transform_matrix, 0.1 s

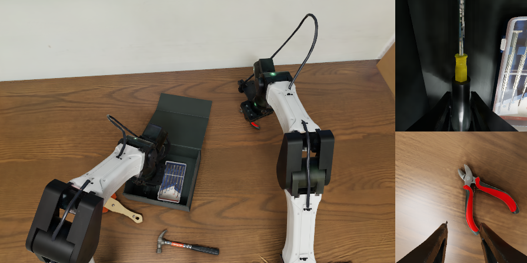R 508 -234 60, 18 7 -98, 36 -93 -1, 36. L 311 123 32, 3 6 -100, -26 -96 -7, 19. Camera 42 -17 870, 46 -3 -89, -7 -100 0
right matrix: 0.914 0.365 0.177 0.508 0.357 -0.931 0.074 -0.234 0.192 -0.005 -0.981 0.060; gripper: 0.036
left matrix: 0.964 -0.263 0.031 0.311 -0.264 -0.962 0.064 0.123 0.013 -0.070 -0.997 0.032; gripper: 0.019

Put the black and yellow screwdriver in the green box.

right matrix: 0.914 0.365 0.176 0.508 0.357 -0.931 0.074 -0.233 0.191 -0.005 -0.982 0.061; gripper: 0.035
left matrix: 0.967 -0.257 0.003 0.309 -0.256 -0.964 0.073 0.124 -0.016 -0.071 -0.997 0.023; gripper: 0.005
